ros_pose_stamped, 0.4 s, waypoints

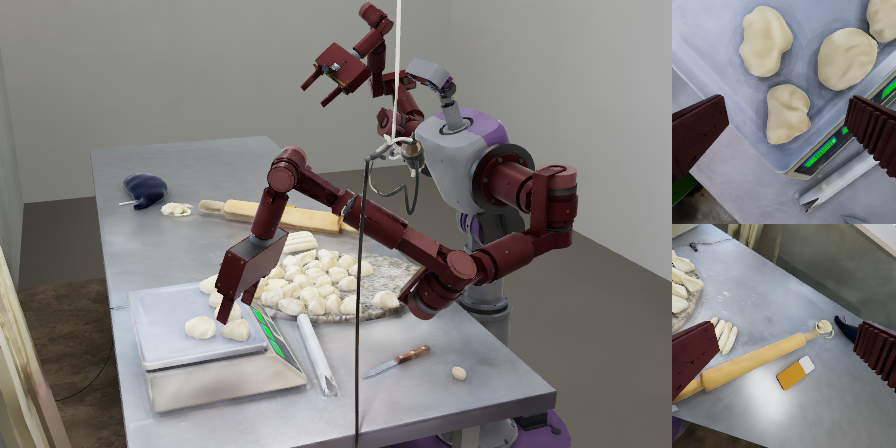R 261 -469 414, 77 3 -63, 32 -88 35, 92. L 707 366 172, 26 -26 -93, -70 -71 0, 80. Camera 978 1677 827, -32 -88 -34, -94 34 0
right_pose: {position: {x: 0.2610, y: -0.4686, z: 0.4140}, orientation: {x: 0.875, y: 0.228, z: 0.418, w: 0.091}}
right_gripper: {position: 0.0920}
left_pose: {position: {x: 0.7068, y: 0.3660, z: 0.1718}, orientation: {x: 0.908, y: -0.372, z: 0.176, w: 0.073}}
left_gripper: {position: 0.0796}

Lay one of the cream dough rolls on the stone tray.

right_pose: {position: {x: 0.2609, y: -0.4685, z: 0.4141}, orientation: {x: 0.875, y: 0.228, z: 0.418, w: 0.092}}
left_pose: {position: {x: 0.6651, y: 0.3892, z: 0.2648}, orientation: {x: 0.908, y: -0.372, z: 0.177, w: 0.073}}
left_gripper: {position: 0.0799}
